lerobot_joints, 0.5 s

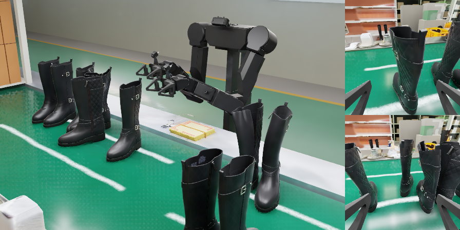R joints -3 2 -1 -127 4 -8 49, 538 -246 270, 98 -17 -13, -17 -99 0, 100. L joints 24 10 -37 92 -7 26 -37, 651 -53 247, 98 -18 -12, -18 -98 -1, 99. Torso joints 61. Base. Camera 1895 1202 769, -69 -63 -34, -67 74 0
{"right_j1.pos": -3.1, "right_j2.pos": 2.2, "right_j3.pos": -0.6, "right_j4.pos": -127.4, "right_j5.pos": 4.3, "right_j6.pos": -8.4, "right_j7.pos": 48.6, "right_grip.pos": 100, "left_j1.pos": 24.5, "left_j2.pos": 9.6, "left_j3.pos": -36.6, "left_j4.pos": 91.6, "left_j5.pos": -7.1, "left_j6.pos": 26.4, "left_j7.pos": -37.2, "left_grip.pos": 99, "t1.pos": 61.4, "forward.pos": 0.0, "left.pos": 0.0, "turn_left.pos": 0.0}

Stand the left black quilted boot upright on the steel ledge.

{"right_j1.pos": -3.1, "right_j2.pos": 2.2, "right_j3.pos": -0.5, "right_j4.pos": -127.4, "right_j5.pos": 4.3, "right_j6.pos": -8.6, "right_j7.pos": 48.6, "right_grip.pos": 99, "left_j1.pos": 36.0, "left_j2.pos": 11.3, "left_j3.pos": -37.7, "left_j4.pos": 73.3, "left_j5.pos": 4.0, "left_j6.pos": 30.6, "left_j7.pos": -28.0, "left_grip.pos": 99, "t1.pos": 61.4, "forward.pos": 0.2, "left.pos": 0.0, "turn_left.pos": 0.0}
